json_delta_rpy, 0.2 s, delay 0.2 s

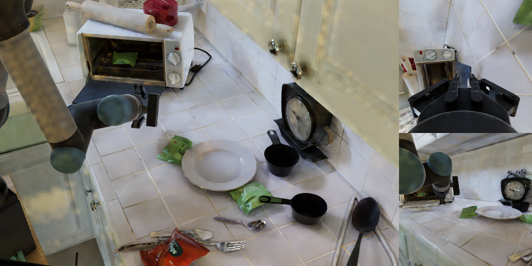R 515 -104 76, 74 41 -53, -47 -25 -85, 22. Camera -287 -983 903, 60 50 -62, 63 -78 -1

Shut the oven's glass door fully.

{"arm": {"position": {"x": 0.5, "y": 0.5, "z": -3.5}}}
